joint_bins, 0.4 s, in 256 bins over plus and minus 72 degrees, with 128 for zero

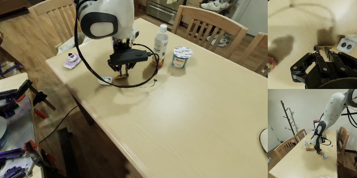R joints 16 30 -12 -123 18 151 -85, 562 30 28, -1 3 -100, -97 25 2, 24. Camera 359 -421 516, 31 54 -78, 87 -50 0

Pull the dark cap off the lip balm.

128 128 128 127 128 131 128 86
